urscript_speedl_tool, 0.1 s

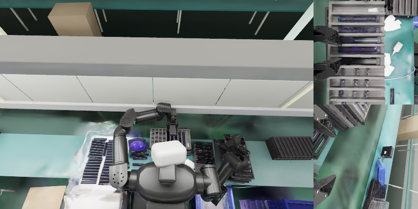R 495 1177 447, -30 59 75, 92 -1 38, 92. L 121 1189 490, 4 99 -12, -100 4 3, 32. Camera 1417, 0 84 54, 100 0 0

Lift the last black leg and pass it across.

speedl(in_tool([0.000, 0.000, 0.000, 0.00, 0.00, 0.00]), a=5) # right
rq_move(0) # right
speedl(in_tool([-0.002, -0.004, -0.013, 0.00, 0.00, 0.00]), a=5) # left
rq_move(164) # left
